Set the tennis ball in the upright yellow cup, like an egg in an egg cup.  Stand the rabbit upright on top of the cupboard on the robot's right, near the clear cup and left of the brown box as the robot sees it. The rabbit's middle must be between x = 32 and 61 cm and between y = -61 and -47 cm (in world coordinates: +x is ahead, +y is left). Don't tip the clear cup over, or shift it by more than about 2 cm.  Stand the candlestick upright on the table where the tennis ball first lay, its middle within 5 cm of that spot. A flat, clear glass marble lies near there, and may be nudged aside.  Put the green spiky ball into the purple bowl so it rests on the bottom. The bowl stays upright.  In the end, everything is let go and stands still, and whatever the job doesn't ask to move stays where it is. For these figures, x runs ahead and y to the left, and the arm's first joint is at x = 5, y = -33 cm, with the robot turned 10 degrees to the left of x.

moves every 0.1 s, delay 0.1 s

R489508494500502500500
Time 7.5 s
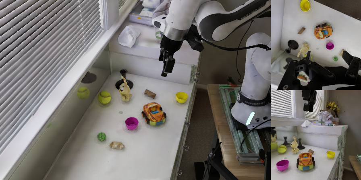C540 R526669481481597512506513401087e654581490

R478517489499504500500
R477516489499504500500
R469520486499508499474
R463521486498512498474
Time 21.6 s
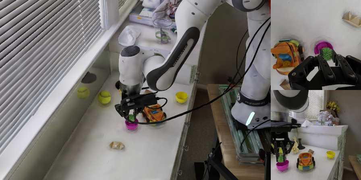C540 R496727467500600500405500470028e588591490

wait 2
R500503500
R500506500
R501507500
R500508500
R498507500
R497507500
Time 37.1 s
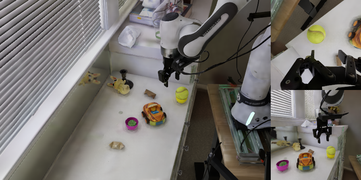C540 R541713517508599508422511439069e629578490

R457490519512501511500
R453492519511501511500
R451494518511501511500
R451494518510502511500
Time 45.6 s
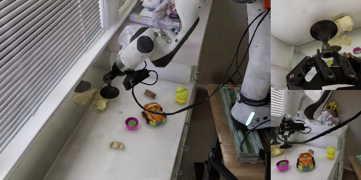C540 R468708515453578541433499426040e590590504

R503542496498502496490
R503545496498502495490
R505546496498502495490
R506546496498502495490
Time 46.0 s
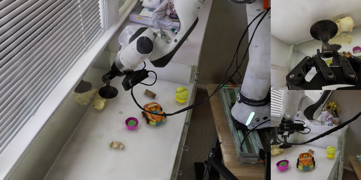C540 R467708515452578541433499425040e589591504

R507546495498502494490
R508546495497502494490
R508546495497503494490
R508546495497503494490
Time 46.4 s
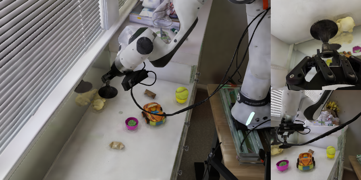C540 R466708515452577541433498425040e589591504

R508546495497502494490
R508546495497502494490
R508546494497502494490
R508546494497502494490
R508546494497502494490
R508546494497502494490
R508546494497502494490
R508546494497502494490
R500500500500500500490
hold
R501496500
R502496500
R502496500
R508489499
R514482498
R526474500
R538466504501503499490
R549469514501504499490
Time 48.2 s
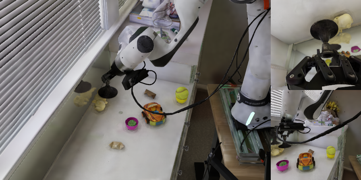C540 R467706514452578540434498425040e591590504

R556475523502505499490
R550483523501505499490
R549493528501505499490
R546500530501505499490
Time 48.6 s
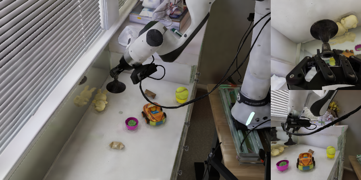C540 R478702519453578542432498427040e600585501

R545505533501505499490
R540510536501505500490
R535512536501506500490
R529511532501505501490
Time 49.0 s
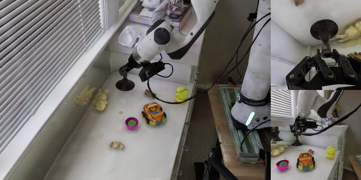C540 R489707529457579543429500429040e603583502

R521512524501505501490
R515513516501504501490
R510514511500503501490
R507510507500503501490
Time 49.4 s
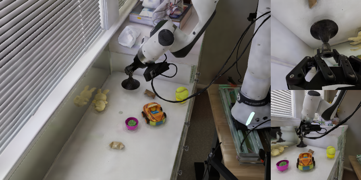C540 R494712535459579545427501431040e603584504

R505508507500503502490
R503506506501502502490
R501505506
R500504506
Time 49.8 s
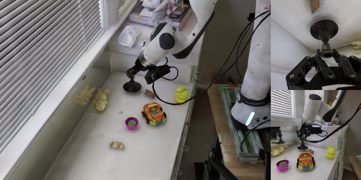C540 R496716535459580544427501431040e601585505

R499503506
R498503506501502502490
R497501507501502502490
R497499507501502502490
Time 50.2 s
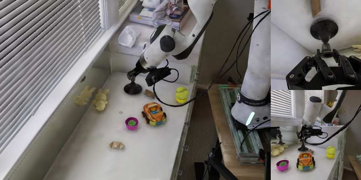C540 R496719535459580544427501431040e599586506

R497496507501502502490
R497494506502502502490
R497494506502502502490
R498494506502502502490
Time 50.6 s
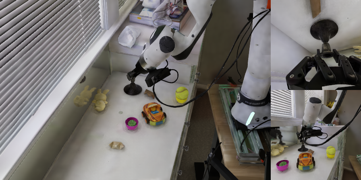C540 R496720535459580544427500432040e598586507

R498494506502502502490
R499495505
R500496503
R501497501
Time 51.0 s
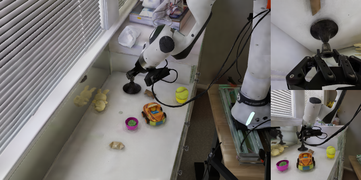C540 R495719537459579545426500433040e598586507

R501498500
R501498499
R501498499
R501498499
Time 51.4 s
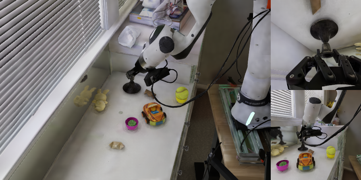C540 R495719537459579546426500433040e599586507

R502498500
R502499500
R502499500
R502500500
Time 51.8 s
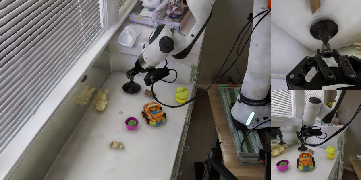C540 R495718537458578546426500433040e599586507

R502500499
R503501499
R503501499500500500525
R502502499500500500525
R502501500500500500525
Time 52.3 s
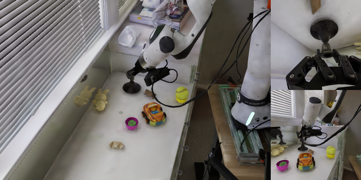C540 R495718537458578546426500433047e599586507

R501500500499500500518
R506492491499500499509
R511483482
R510481468499502499500
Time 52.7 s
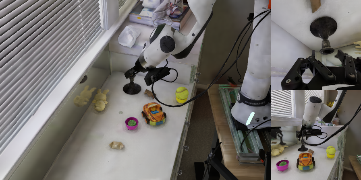C540 R495716536458578546426499433065e601585505

R508482458500503499500
R506487460501504499500
R500495458501506499505
R496502458500509499505
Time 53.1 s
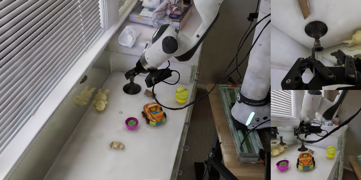C540 R496710524458577548424499435065e605583500

R491506455500511499505
R491507466499509499500
R485510464498510499500
R480514464498511499500
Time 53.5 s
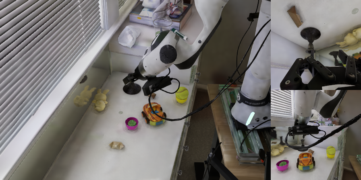C540 R495709513462575554418499442070e604583496

R475517458498513499500
R478518464497510499500
R476521462497510498500
R474523462497511498500
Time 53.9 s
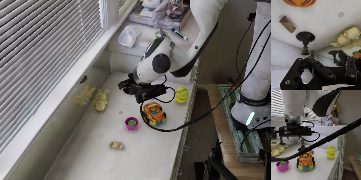C540 R491709504465574558413498450070e598585494

R471523458497513498500
R476522465497510498500
R471526466497510498500
R467529470498512498500
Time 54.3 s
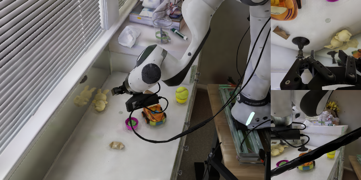C540 R484711494469573561409497458070e590590493

R461531469498514498500
R457534472497514497500
R458536478497512497500
R462536485497511497500
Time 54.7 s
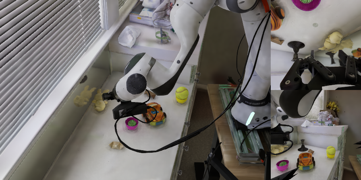C540 R476713489474572564406495467070e581596492

R468534491498510497500
R476529493498508497500
R481526493498506496500
R484524494498504496500
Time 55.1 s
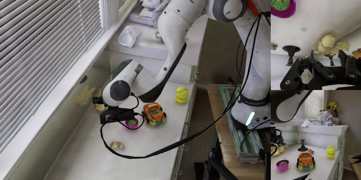C540 R467718487478572566403494474070e571605490

R487522494498504496500
R488522495498503496500
R489522495498502496500
R490522495498502496500
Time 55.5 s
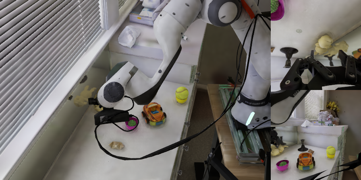C540 R463719487479573566403493477070e569608490

R490522496499502495500
R493521495499502495500
R495520495499501495500
R498519494499501495500
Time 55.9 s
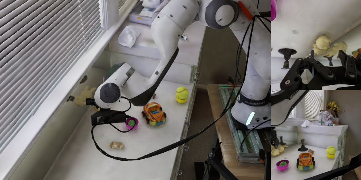C540 R461720488480572566403493478070e567610490

R499518495499500495500
R500517495499500495500
R500517495499500495500
R500515496499500496500
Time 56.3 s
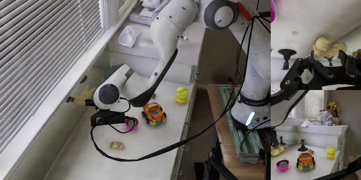C540 R461722487481573566403495478070e566611489

R499511497499500497500
R499505499
hold
R500498501
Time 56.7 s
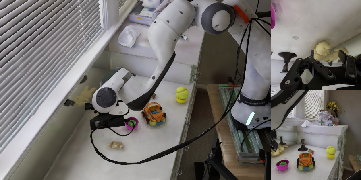C540 R460725486483574565402497478070e564614488

R501497501
R502498500
R502498500
R502498500
R502498500
R502499500
R502499500
R502499500
R500507507
R498514513
R498515514
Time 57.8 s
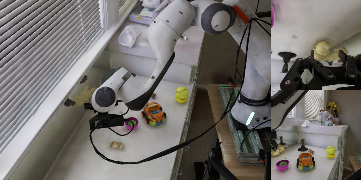C540 R460725487483574565402497478070e564614488

R496520515
R494522514
R493521511
R491520511
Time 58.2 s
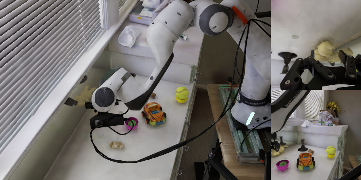C540 R461729492486574566402499480070e563615489

R491518509499498502500
R490516508499498502500
R489515507499497502500
R488514506499497503500
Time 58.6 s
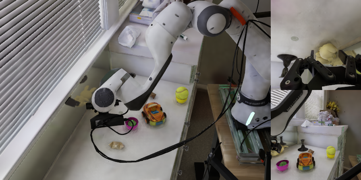C540 R461732494487574566402499481070e563616490

R488514507499497503500
R489512505500497503500
R489511504500498503500
R489510503499498503500
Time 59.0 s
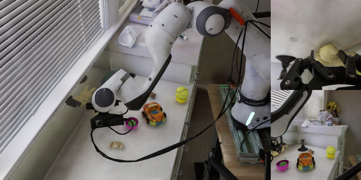C540 R461733495486574566402499480070e562617490

R489509502499498503500
R489509502499498503500
R489509502499498503500
R489509502499498503500
R489509502499498503460
R491508502500499502460
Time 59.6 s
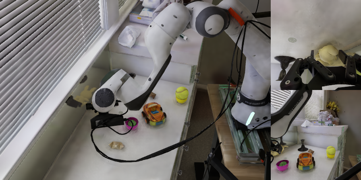C540 R460734496485574565402499479068e562618490

R493506501500499502460
R496503500500500501460
R498501499500500501460
R500500499500500500461
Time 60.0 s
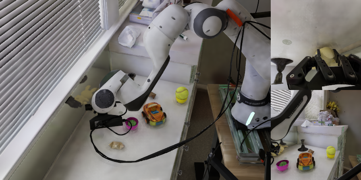C540 R458736497483574565402497478039e561619491

R501500499500500500461
R501500499500500500461
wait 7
R508494500500502500490
R516489501500503500490
R525486503500510500490
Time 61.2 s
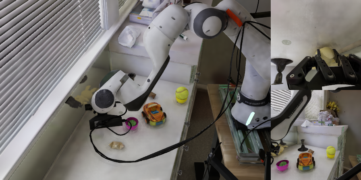C540 R458736496483574565402496479039e561619491

R534483505500516499490
R542483508500522498490
R543483509501524498490
R535485507501518498490
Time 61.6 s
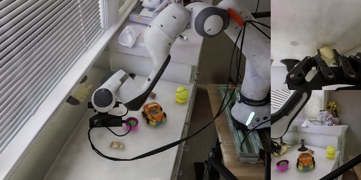C540 R464735498492574566400496493039e562618491

R532489506501516498490
R530492506500515498490
R530493506500515498490
R524492505500512498490
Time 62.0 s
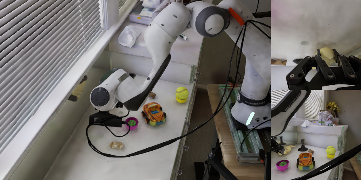C540 R471735499503574567401496510039e562617490

R521494505501510498490
R519495505501509498490
R519496505500508498490
R518497504500507498490
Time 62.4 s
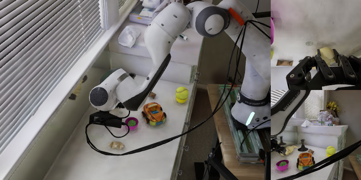C540 R474735500508574567402495517039e562617491

R517499504500506498490
R517501504500505497490
R516500503500504497490
R515499503500503497490
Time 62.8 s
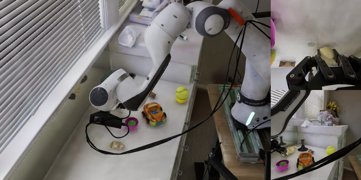C540 R475736500509574566402495519038e562617491

R514499502500503497490
R514499502500503497490
R514499502500503497490
R514499502500503497490
R513499502500503497490
R510499501
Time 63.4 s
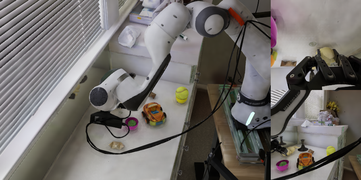C540 R477736501511574566402496521038e562617491

R507499501
R504499500
R502499500
hold
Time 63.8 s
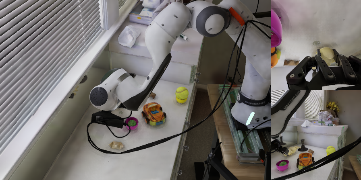C540 R479736501513574566403497523038e562617490

hold
R498499500
R498499500
R497499500
R497499500
R497499500
R497499500
R497499500
R497499500500499501539
